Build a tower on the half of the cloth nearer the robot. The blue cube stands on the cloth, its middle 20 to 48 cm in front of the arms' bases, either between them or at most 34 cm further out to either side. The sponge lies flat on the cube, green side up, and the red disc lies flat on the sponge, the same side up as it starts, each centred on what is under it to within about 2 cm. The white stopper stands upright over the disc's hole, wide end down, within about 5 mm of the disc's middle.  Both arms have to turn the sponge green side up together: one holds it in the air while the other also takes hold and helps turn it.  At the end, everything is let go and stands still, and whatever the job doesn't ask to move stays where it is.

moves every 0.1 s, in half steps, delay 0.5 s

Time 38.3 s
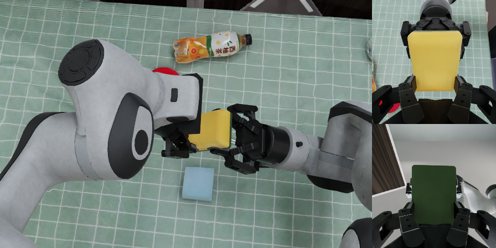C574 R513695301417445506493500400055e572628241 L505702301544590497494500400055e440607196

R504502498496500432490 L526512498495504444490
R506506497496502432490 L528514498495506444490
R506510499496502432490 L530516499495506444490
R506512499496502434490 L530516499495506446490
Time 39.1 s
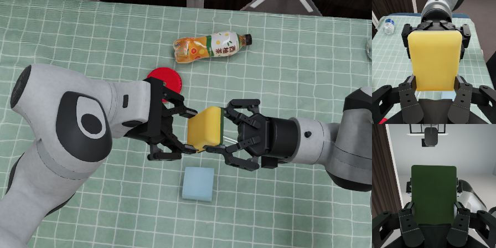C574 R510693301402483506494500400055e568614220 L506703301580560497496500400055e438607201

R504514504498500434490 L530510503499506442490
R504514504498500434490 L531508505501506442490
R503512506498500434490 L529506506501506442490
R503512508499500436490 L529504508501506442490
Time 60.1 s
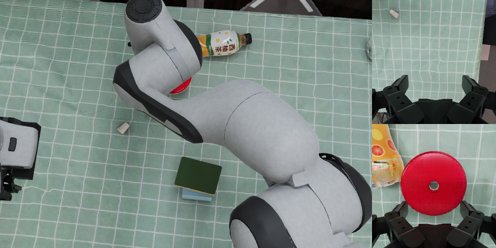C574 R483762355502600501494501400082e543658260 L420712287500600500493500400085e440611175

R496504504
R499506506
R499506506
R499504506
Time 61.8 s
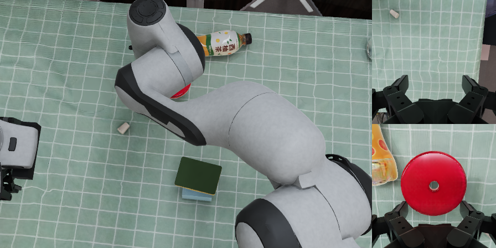C574 R483760351499600500494500400082e545652257 L420712287500600500493500400085e440611175

R536450386500506496490 L533534535495478514492
R536456384500506496490 L540544543494476519490
R536460384502506498490 L540550547494472521490
R537462388502506498490 L542554551494472523491
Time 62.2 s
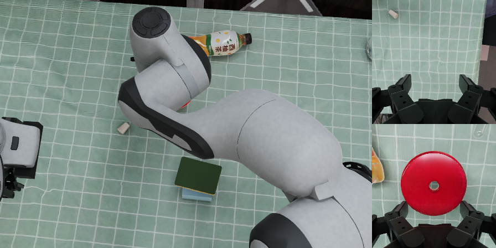C574 R485753340499600500496500400082e548641251 L421713288499600499495499400074e440610178

R538466386502506496490 L543556553494470523491
R540468384502504496490 L543556555494468523491
R539470388502504496490 L541554555494468521492
R538474386504504496490 L543556557494468523500
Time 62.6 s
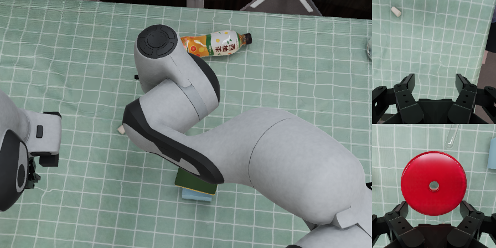C574 R488748327499600499495499400082e551630242 L427719292493600495506496400056e441608186

R540478386504502496490 L543558559494468523500
R539484396 L541554553494470521500
R536492407 L543554555492468521500
R535500417 L545554554492466523500
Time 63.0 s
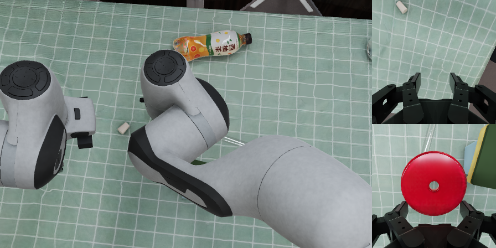C574 R492745313498600498494498400082e553621231 L435727298484598489521493402047e442607200

R530504431 L543546553492468523500
R525510446 L547550554492468523500
R521512460 L551552558492468523500
R516512471 L545546554494470523500
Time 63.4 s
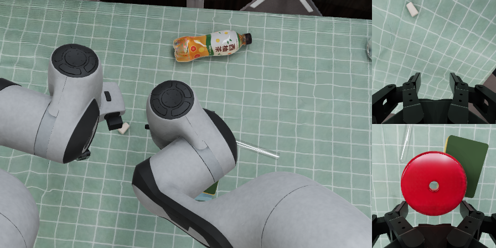C574 R495743299499600498493498400082e553615221 L442735305477596483535492407047e443609217

R512510479 L547548556494470523500
R509506485 L547546556494470523500
R507504489 L543540555496472522500
R507502491 L528526546497480516500
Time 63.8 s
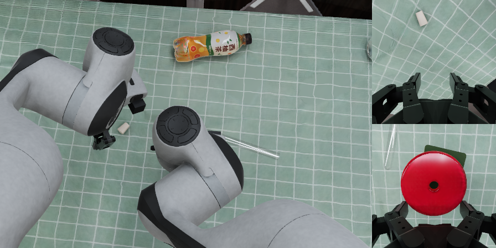C574 R498746291499600499493499400082e553613216 L449744311470592474550492414047e443615234

R505502494 L522520540499482516500
R505500494 L515512537499484514500
R505500494 L513506533501484514500
R505500494 L513502531501486512500
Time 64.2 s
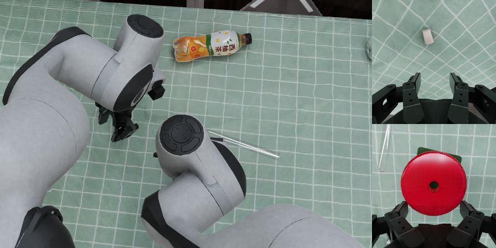C574 R498748290499600499493499400082e553613215 L457752317466587465563493422047e445623248

R505500494 L512502527503488510500
R505500494 L510498523503492510500
R505500494 L510496521503492508500
R506498496 L510496519503492508500
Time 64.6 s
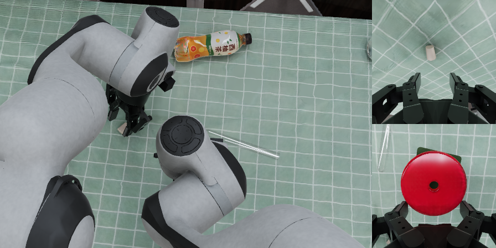C574 R498748289499600499493499400082e553613215 L461757321464584460569495428047e448631257

R506496497 L510496521503490508500
R506496499 L510494519503492508500
R504496502 L508492517503494506500
R502496502 L505490514503494506500
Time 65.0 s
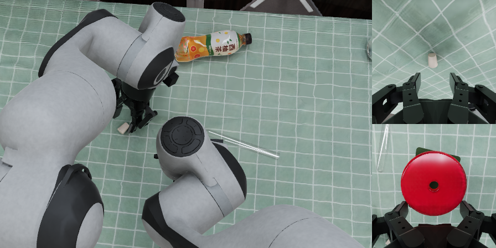C574 R499748289499600499494499400082e553613215 L463759323463583458572496431047e449635260

L503486512502496504500
L501484510504496504500
L501482510504496504500
L501482510504496504500
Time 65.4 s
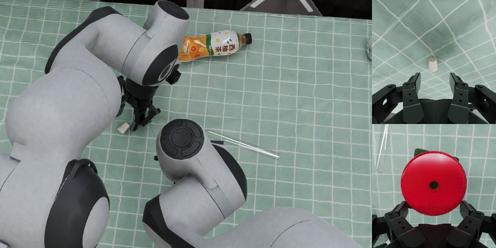C574 R499748288500600499494499400082e553613214 L464760324463582456574498432047e450637262

L501484508
L500488504
L500492500
L498494498
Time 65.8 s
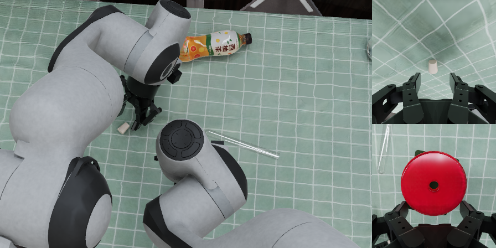C574 R499748289500600500493500400082e553612214 L464761325462582456574498433047e451638263

L498496498
L498496498
L498496498
L498496498
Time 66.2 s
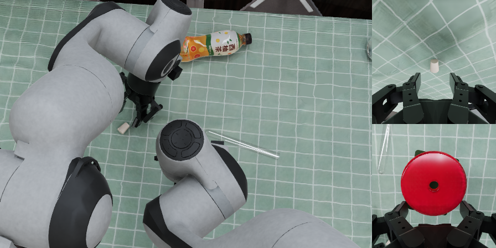C574 R499748289500600500493500400082e553612214 L464759326462582456575500434047e451638263

L498496498
L498496498
L498496496
L498498496
L500500496
L500500496
L500502496
L500502496
R500500500500500500514 L497508494
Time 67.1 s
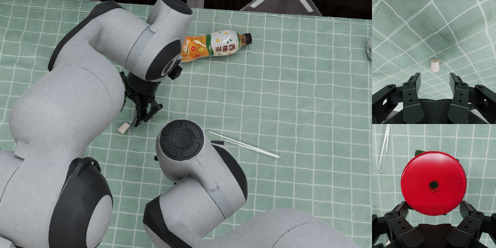C574 R499748289500600500493500400082e553612214 L464759326462582457575500434047e451638263

L495516492
L491530491
L489544491
L489552491
L489558493
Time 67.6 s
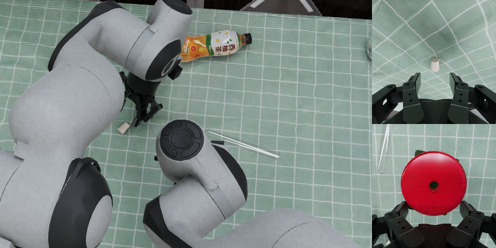C574 R499748289500600500493500400082e553612214 L464759326462582457575500434047e451638263

R494494501 L494552497
R488486501 L496546502
R484476501 L501538508
R482468502 L503530510
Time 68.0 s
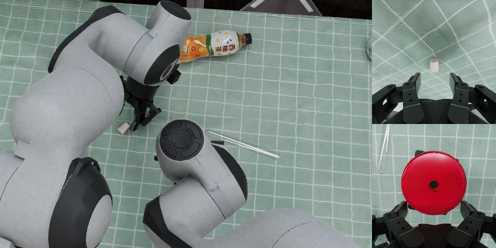C574 R499748289500600500493500400085e553612214 L463762324461581456575500434047e451638263

R496456498 L505526512
R510446495 L505524512
R537440489 L505524512
R559436485 L505524512
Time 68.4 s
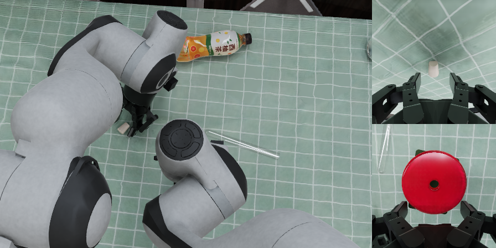C574 R499747289500600500494500400085e553612213 L461766322461581456575500434047e451638263

R561446485 L503522510
R577456481 L503516510
R584464477 L503508510
R592468476 L503500510
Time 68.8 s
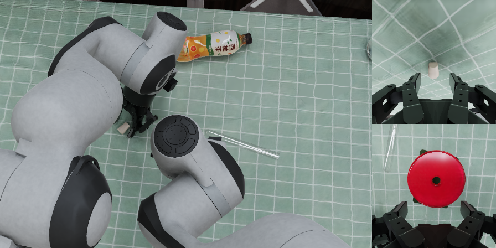C574 R499741290502600501493501400085e553611209 L461766322461581457575500434047e451639263

R570478478 L503496510
R570476478 L501494506
R570474478499498506500 L500496502
R580470477499498506500
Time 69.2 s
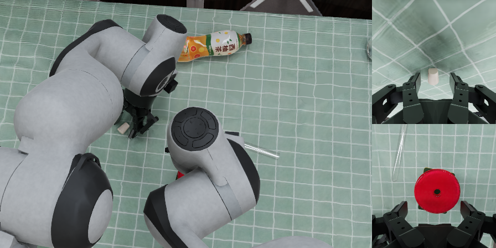C574 R509733290502600501493501400085e554609200 L461770322462582457575500434047e451640264

R563474481499498506500 L498498496
R566472478499498508500 L498498496
R568472478499498508500 L500500496
R578470477501498508500
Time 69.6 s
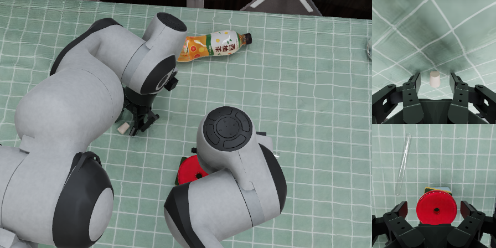C574 R520730288503600500493500400085e554608192 L462769324462582458575501434047e451640265

R558476479501498508500
R560476479501498508500
R562474477501498508500
R572470478501496508500
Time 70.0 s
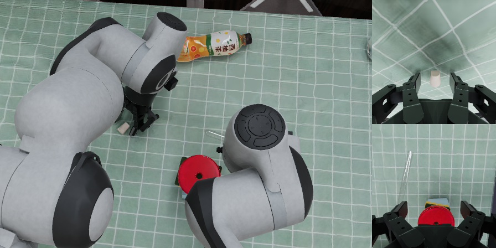C574 R531726287504600499492500400085e555608186 L461769323462582457575500434047e451640265

R557476481501496508500
R561476481501496508500
R565476480501496508500
R571474480501496508500
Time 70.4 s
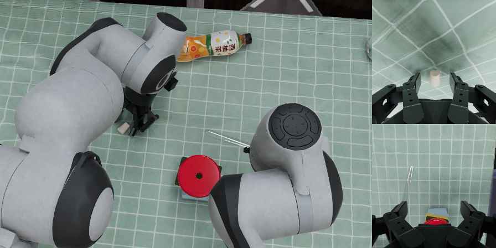C574 R542722286504600500492500400085e556608180 L461769323462582457575500434047e451640265

R559478483501496506500
R553480483501496506500
R543484484502494504500
R539486487502494502500
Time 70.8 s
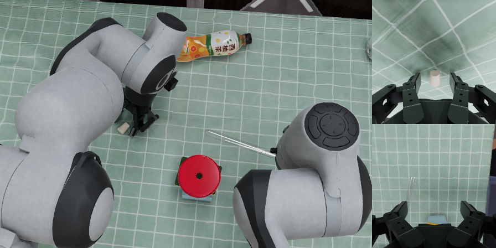C574 R551719285503600499491500400085e556608176 L461769323462582457575500434047e451640265

R535488487502494502500
R531490487500494502500
R523494488500494502500
R521494488500494502500
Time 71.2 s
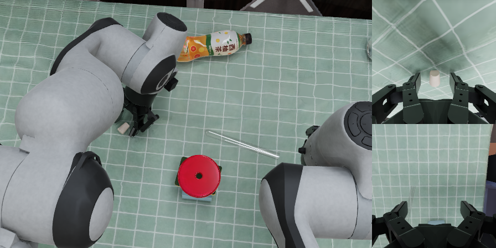C574 R561715284501600499490499400085e557609173 L462769323462582457575500434047e451640265

R519494490500492504500
R521492490500492504500
R523490490500494504500
R517492490500494502500
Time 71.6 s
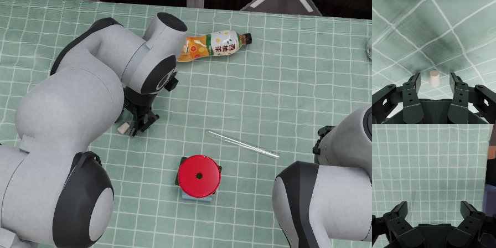C574 R566713283501600499490500401085e557609172 L462769323462582457575500434047e451640265

R511492493502494502500
R505494494502494502500
R503496494502494502500
R503496494500494502500
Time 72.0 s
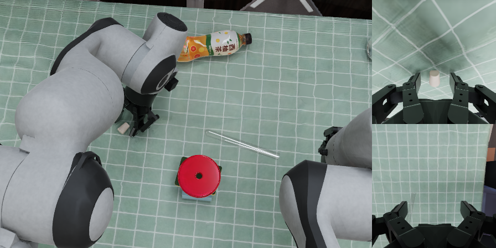C574 R569713283501600499490499400085e557609171 L462769323462582457575500434047e451640265

R503498494500494504500
R501498494500494504500
R502500496
R498500496
